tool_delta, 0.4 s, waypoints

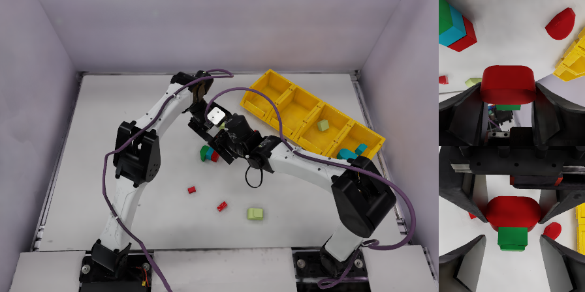R 45 835 507, -36 65 67, 67 -32 67, 66. L 23 847 536, 45 89 -6, 69 -30 66, 63. Camera 952, 1 86 51, 100 -1 0

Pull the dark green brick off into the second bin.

R501500501499500501460 L500500500500499500458
